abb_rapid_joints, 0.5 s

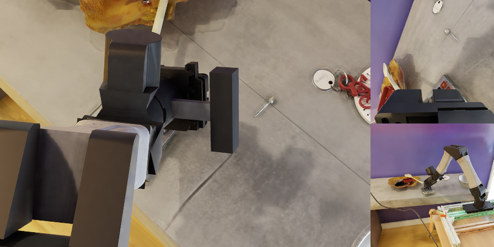R joints 34 127 63 20 16 83, 433 284 30, 73 16 -67, -53 -49 -69, 0. Camera 157 -3 763, 31 26 -91, 64 -77 0
MoveAbsJ [33.7,127.2,63.4,20.0,15.8,83.4], vmax, fine, tool0;
g_MoveTo 0.0;

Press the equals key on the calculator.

MoveAbsJ [33.7,109.2,63.3,-2.1,16.0,83.2], vmax, fine, tool0;
g_MoveTo 30.0;
